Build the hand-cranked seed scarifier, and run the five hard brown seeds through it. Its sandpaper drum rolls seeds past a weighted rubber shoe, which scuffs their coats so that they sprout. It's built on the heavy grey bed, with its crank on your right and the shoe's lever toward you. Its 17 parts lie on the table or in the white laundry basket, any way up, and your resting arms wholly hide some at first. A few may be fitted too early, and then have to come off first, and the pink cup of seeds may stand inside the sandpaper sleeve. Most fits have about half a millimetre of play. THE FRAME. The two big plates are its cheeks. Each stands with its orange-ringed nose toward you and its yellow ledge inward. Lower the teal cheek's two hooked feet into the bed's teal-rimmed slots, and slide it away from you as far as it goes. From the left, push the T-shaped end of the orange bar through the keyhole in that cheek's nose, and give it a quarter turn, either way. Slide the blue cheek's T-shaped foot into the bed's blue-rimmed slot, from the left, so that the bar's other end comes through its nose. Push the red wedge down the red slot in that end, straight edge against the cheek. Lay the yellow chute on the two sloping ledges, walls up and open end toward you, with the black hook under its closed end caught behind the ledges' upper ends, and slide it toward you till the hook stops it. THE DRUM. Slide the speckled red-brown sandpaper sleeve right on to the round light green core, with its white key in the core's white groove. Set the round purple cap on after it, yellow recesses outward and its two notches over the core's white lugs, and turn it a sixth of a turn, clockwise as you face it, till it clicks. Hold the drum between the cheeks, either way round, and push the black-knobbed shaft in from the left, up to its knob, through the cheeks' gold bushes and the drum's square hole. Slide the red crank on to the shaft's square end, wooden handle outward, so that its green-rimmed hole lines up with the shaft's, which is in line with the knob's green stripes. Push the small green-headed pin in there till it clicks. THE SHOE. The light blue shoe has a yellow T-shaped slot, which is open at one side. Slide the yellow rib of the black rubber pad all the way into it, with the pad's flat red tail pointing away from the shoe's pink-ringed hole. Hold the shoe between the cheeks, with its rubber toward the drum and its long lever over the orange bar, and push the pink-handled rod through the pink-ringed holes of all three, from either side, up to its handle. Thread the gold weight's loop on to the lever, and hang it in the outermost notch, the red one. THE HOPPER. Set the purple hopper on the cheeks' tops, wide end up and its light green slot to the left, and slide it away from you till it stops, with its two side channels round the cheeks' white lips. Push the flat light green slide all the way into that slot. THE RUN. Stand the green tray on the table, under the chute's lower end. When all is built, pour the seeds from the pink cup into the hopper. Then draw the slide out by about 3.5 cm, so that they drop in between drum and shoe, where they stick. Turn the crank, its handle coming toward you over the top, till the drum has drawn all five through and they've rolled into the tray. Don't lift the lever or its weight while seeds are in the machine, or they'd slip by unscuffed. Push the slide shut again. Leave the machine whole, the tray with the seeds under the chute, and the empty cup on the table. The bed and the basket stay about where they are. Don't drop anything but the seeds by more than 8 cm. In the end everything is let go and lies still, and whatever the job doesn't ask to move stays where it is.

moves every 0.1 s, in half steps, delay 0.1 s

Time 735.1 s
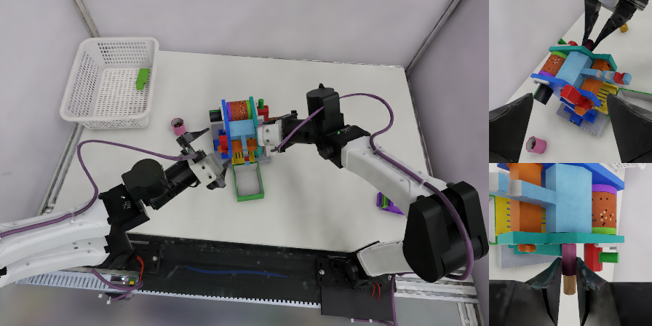C562 R513663367419547534488429570015 L488650341573503569560546435084

L496476499452502466500
L494476497454502467500
L494476497456502470500
L496478496462502473500
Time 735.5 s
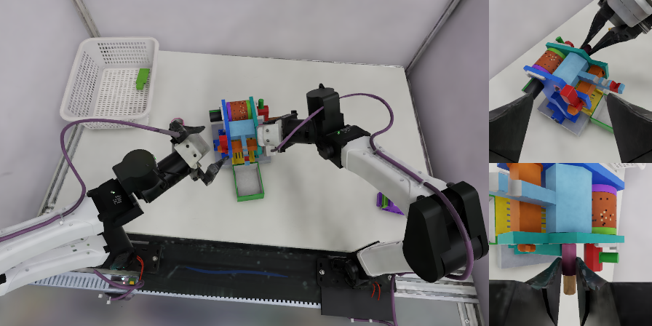C562 R513663367419547534488429570015 L486646342572504569567522429084

L497480494466504477500
L500482494472504480500
L499480496476504484500
L501482496485504490500
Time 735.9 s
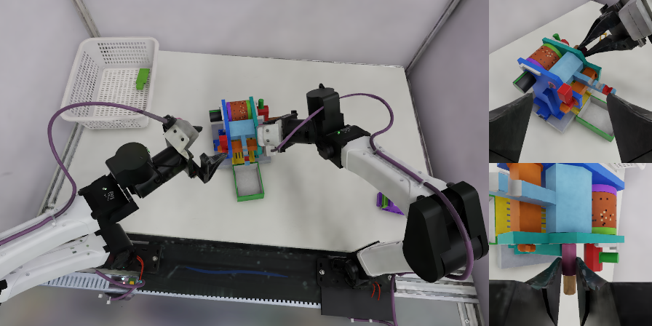C562 R513663367419547534488429570015 L485645341572507569569505428084

L503484497490502493500
L503486497496502496500
L501484499
L501484499
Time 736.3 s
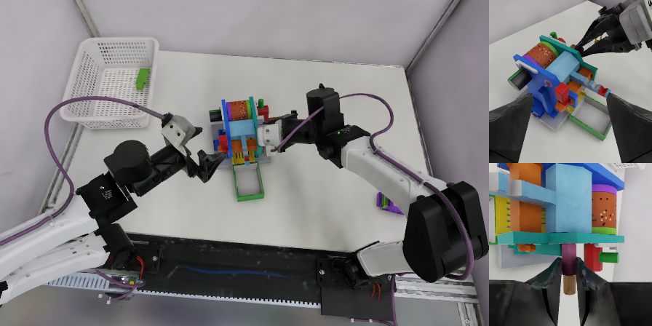C562 R513663367419547534488429570015 L485644341573507568569500427084

L501484499
L501488501
L500496500
hold
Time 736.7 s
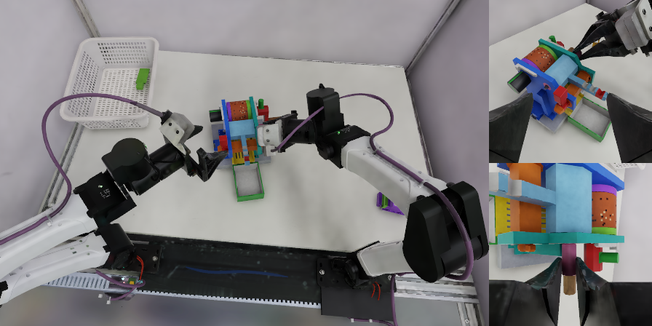C562 R513663367419547534488429570015 L486642341573507568568499427084

hold
hold
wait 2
R500500500501500499520
R500500500501500499520
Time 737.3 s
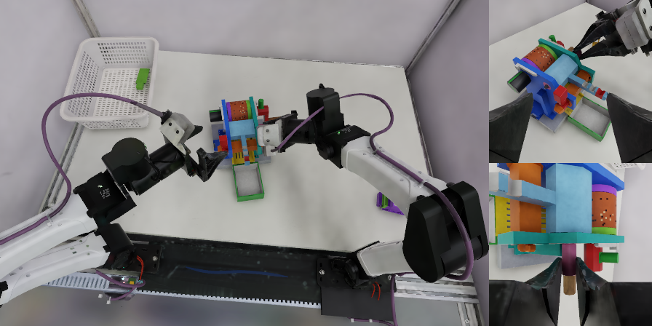C562 R513663367419547534488429569016 L486643341573507568568499427084

R500500500501500499518
R511496509504506496500
R518492516507510496500
R517492517507508496500
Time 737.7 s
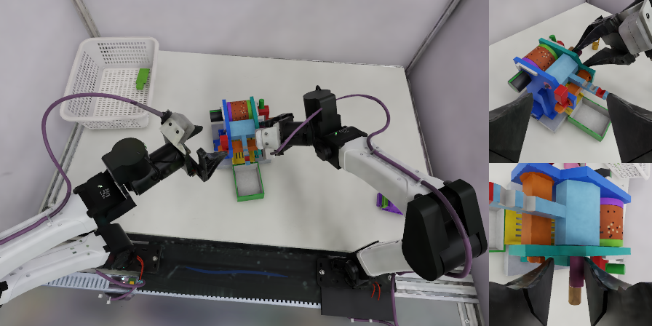C562 R511664364417547529486430570034 L486643341573507568568499427084

R514492514507508496500
R525488512506508497500
R535482507504510499500
R540478500503508500500
R538478493
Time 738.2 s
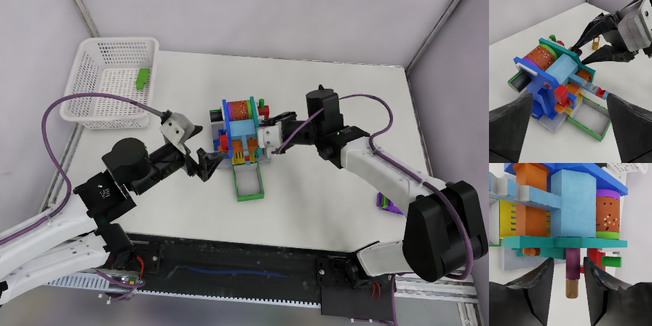C562 R514662366418546534488429569034 L486643341573507568568499427084

R531486486
R524492485
R516498485494498500500
R513498485494496500500
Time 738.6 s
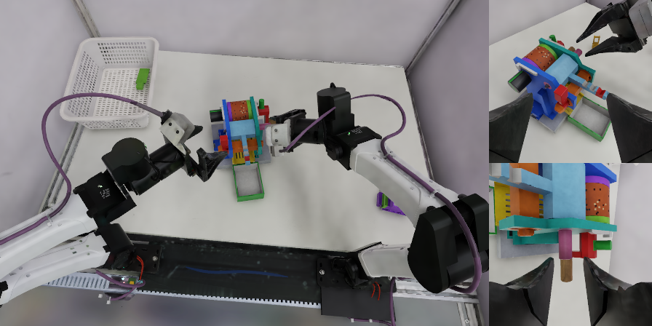C562 R518660366419547536489428568034 L486643341573507568568499427084

R514496483496496501500
R514490483496494501500
R514486483
R507488485497494503500
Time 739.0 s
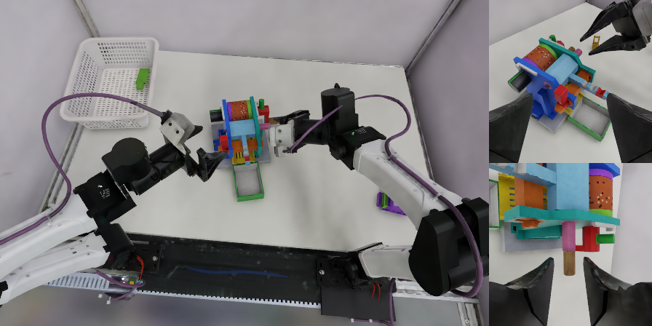C562 R521660365420548536489429570034 L486643341573507568568499427084

R502488487499494504500
R499488490500496503500
R497488491
R497488491
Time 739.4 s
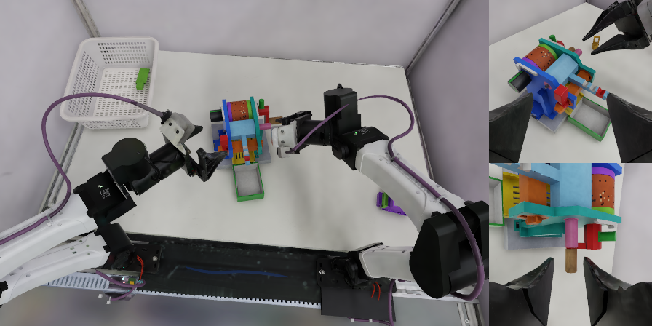C562 R521660364420548535488429570034 L486643341573507568568499427084

R497490491
R499492493
R497492494
R499496499
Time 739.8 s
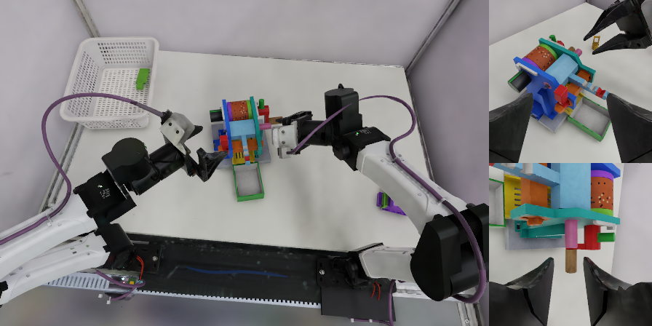C562 R521659363419548534488429570034 L486643341573507568568499427084

hold
R500496503
R500496503
R500496503
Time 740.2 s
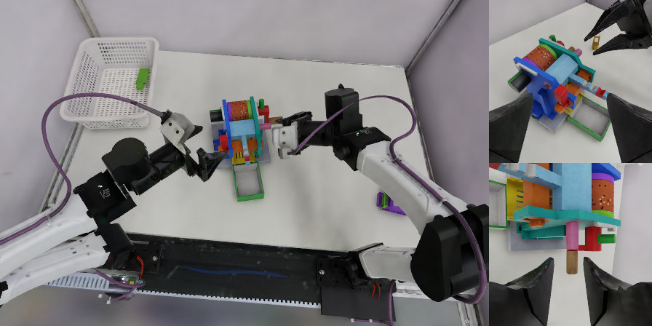C562 R521659363419547534488430570034 L486642341573507568568499427084

R500496503
R500496503
R500496503
R500496503
R500496503
R500498503
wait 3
R499504493492498494500 L493502504493498496500
R496508482482498487500 L484502510486496491500
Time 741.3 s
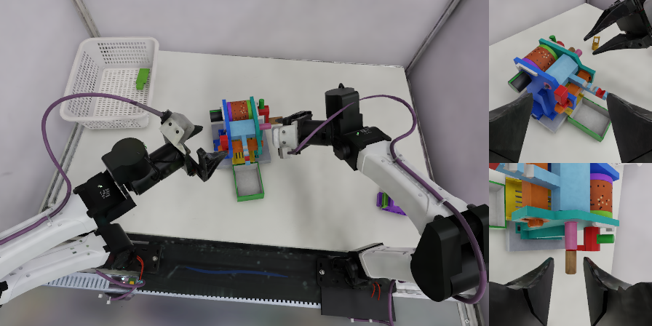C562 R521659363419547534488430570034 L486642341573507568568499427084

R500506466470496479500 L473506512473492484500
R506516452459496470500 L469510511462492478500
R513530434448496461505 L469514508454494476500
R522538420442494456505 L470516504449496474500
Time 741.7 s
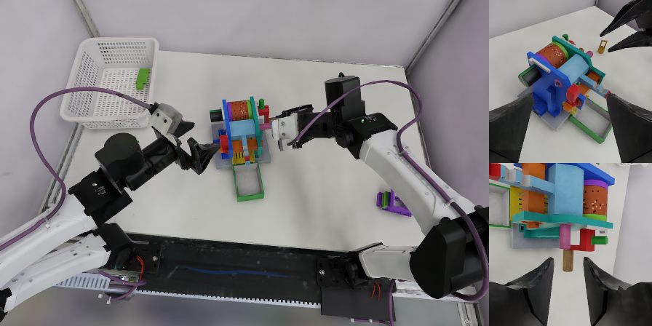C562 R521653361422556527482437576035 L479643346567508574574485434084

R528540405440494453507 L472512503449496471500
R532538396440492450500 L475504500449498468500
R531538389440490450506 L476498498449498468500
R528538386440488450500 L477496500449498468500
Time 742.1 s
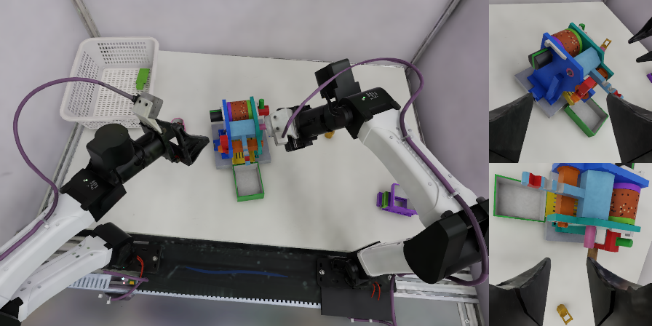C562 R522652351432573510470460586043 L472645349563516576575462447084

R521542387441488449505 L479496498451498467500
R515544390442488447500 L479500498451498467500
R507548395445488447505 L479506498448498467500
R502550402448490444500 L479504498448498467500
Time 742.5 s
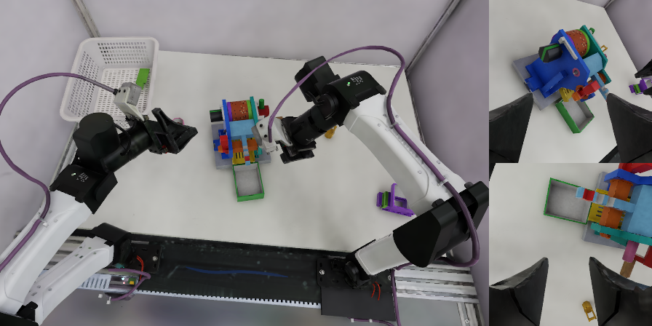C562 R520655338447584488457486589048 L465645352560523577571441462084

R495554407452492443506 L479500498449498468500
R490556409455492440500 L479498498451498467500
R485560411462492439500 L482498496454500470500
R485562416468494439500 L486498494456500470500
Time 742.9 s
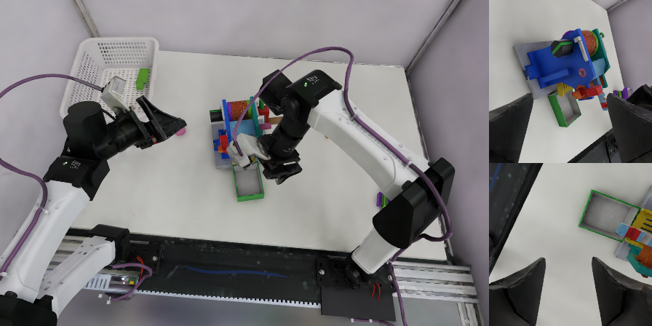C562 R514662326468589468449512585054 L459646355558531575564426481084

R496550433476498447500 L494494489465504476500
R498550438483498449500 L500492489470504479500
R495550438486498449500 L500488489476504481500
R492550441489496449500 L500486492480502483500
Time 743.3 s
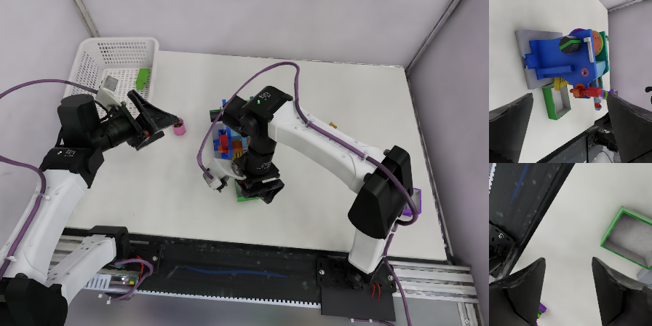C562 R510670317486590460450529581054 L456648357559537572557418495084

R491558433492494446500 L499488493482502484500
R494562433498496443500 L500488492483504486500
R502552442502496448500 L503486492486504489500
R501556443509496446500 L506484492490506490500
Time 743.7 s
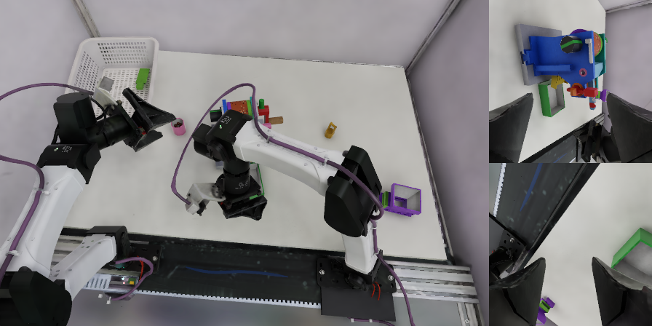C562 R504679308506590457452540578054 L454648357559538571553415501084

R500558446517498444500 L509486489493506493500
R509544460516500453500 L509486489494506494500
R510540476522502456500 L509486492494506494500
R511532494527504462500 L509486492494506494500
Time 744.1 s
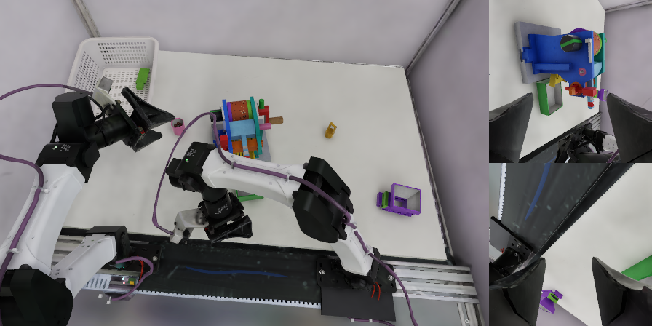C562 R501687300523590463456544578054 L454648357560539570552415503084

R508522531537510469500 L507488493496504496500
R509518552543514472500 L506494494
R513504574545518481500 L501500496
R515492586548520486500
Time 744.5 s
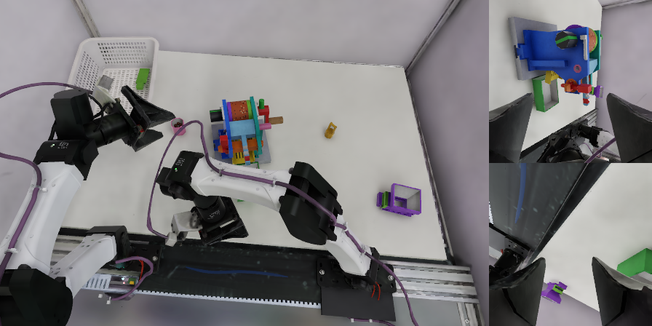C562 R498689306527593476464533587054 L455646356562539568550414503084

R519490582540520489500
R525484588540520492500
R525482582537518492500
R523480575534516492500
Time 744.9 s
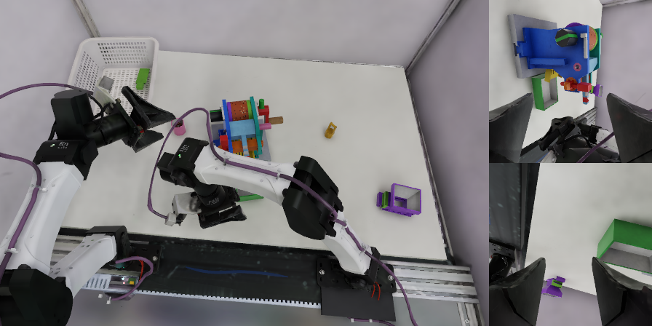C562 R499687318525596490473517595054 L455646356562539568550414504084

R521482553527512493500
R522494543523510492500
R527504536520508492500
R528508534518508493500
